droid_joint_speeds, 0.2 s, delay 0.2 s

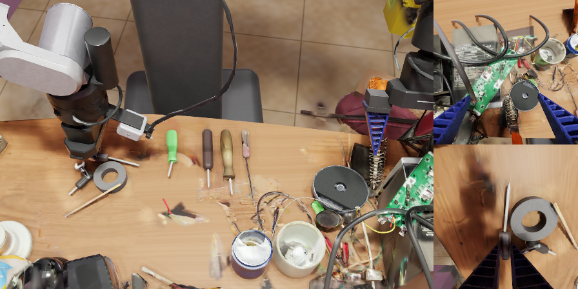R joints -59 -49 97 -108 -47 62 -80, 223 -184 21, 1 0 -100, 98 -18 1, 16. L joints 7 29 17 -130 38 86 92, 337 336 197, 53 -8 -84, -15 -99 0, 103. Camera 650 36 753, -52 2 -86, 3 100 0

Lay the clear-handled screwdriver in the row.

[-0.15, -0.17, -0.07, -0.34, -0.13, 0.18, 0.06, 1.00, 0.00, 0.00, 0.00, 0.00, 0.00, 0.00, 0.00, 0.00]
